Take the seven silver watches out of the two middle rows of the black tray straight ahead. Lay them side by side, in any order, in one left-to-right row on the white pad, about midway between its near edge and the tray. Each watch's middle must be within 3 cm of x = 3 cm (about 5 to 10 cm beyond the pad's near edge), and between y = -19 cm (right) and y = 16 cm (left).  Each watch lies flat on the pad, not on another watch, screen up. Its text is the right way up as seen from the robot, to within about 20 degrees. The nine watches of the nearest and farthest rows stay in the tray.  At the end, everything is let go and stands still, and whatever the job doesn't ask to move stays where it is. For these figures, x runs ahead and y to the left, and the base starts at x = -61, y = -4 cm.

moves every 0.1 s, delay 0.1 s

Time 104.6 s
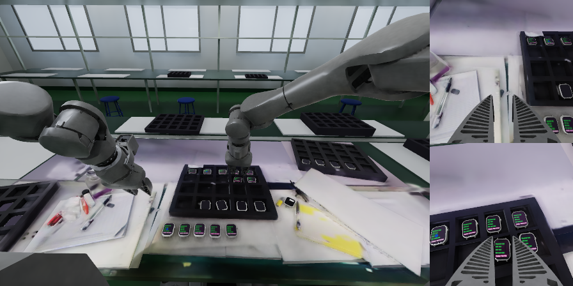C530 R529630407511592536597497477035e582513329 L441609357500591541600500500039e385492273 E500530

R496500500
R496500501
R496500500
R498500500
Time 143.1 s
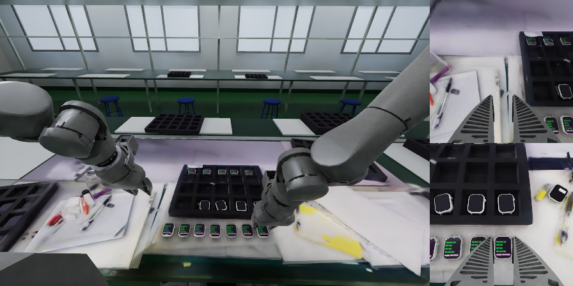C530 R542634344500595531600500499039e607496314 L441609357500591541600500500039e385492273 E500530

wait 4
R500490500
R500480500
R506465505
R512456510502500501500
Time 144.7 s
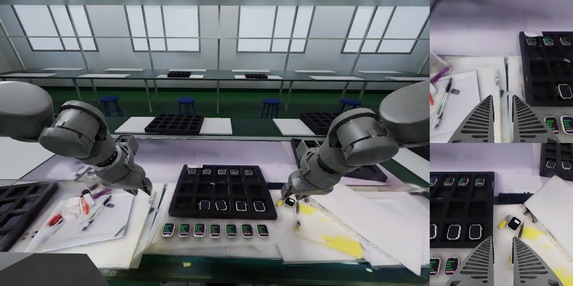C530 R566611358501591542600500498039e625485285 L441609357500591541600500500039e385492273 E500530

R499498502e507511494
R498499501
hold
hold
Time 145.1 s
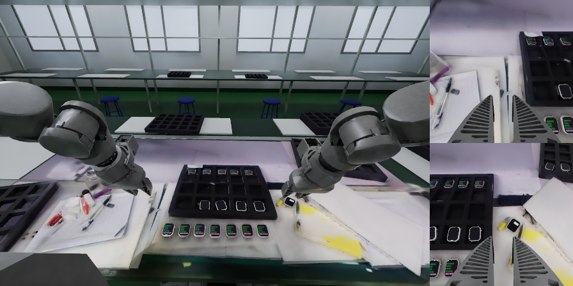C530 R566611358501590543600500498039e627487283 L441609357500591541600500500039e385492273 E500530

hold
hold
hold
hold
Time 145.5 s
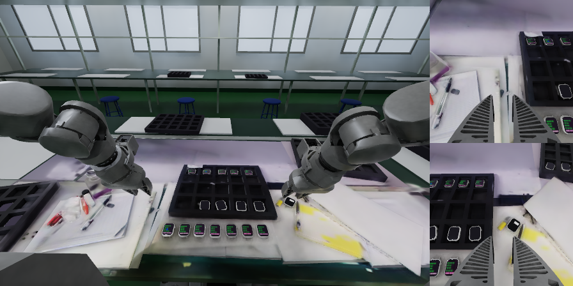C530 R566611358500591542600500498039e627487283 L441609357500591541600500500039e385492273 E500530

hold
hold
hold
hold
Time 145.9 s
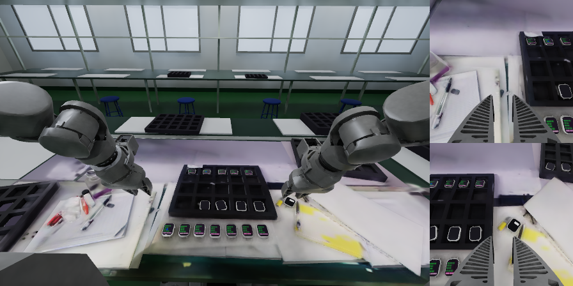C530 R566611358500591543600500498039e627487283 L441609357500591541600500500039e385492273 E500530

hold
hold
hold
hold
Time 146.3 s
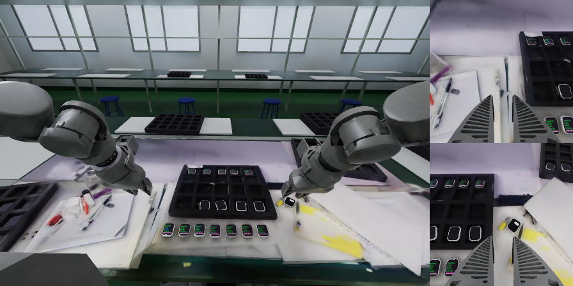C530 R566611358500591543600500498039e627487283 L441609357500591541600500500039e385492273 E500530

hold
hold
hold
hold
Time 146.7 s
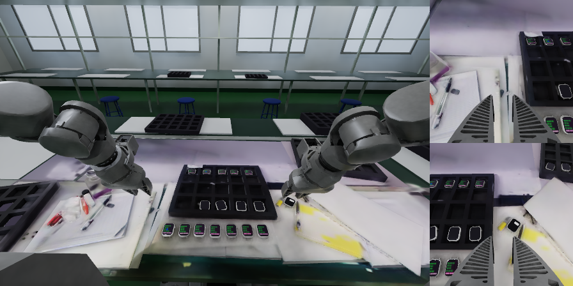C530 R566611358500591543600500498039e627487283 L441609357500591541600500500039e385492273 E500530

done
